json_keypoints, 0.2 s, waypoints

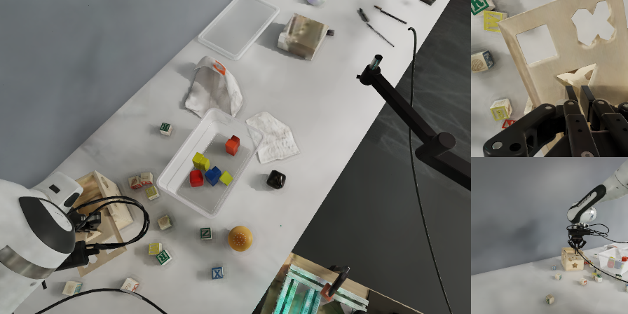R 599 -100 153, 0 -3 -100, 79 61 -2, 12. Camera 228 -170 845, 16 -34 -93, -91 -42 0
{"arm": {"points": [599.0, -96.0, 273.1, 586.5, -109.7, 153.5, 611.6, -90.6, 152.9]}}

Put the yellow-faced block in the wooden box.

{"arm": {"points": [535.3, -134.1, 297.3, 516.6, -163.5, 177.0, 567.8, -112.9, 178.2]}}
